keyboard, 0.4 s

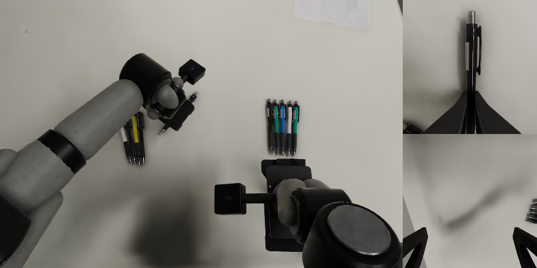R 129 507 48, 1 100 -2, 2 2 100, 89. L -61 630 275, 13 98 16, 78 0 -62, 8. Camera 651, 0 94 34, 100 0 0

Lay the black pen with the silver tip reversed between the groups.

L> d5 r20 s4 e6 x8
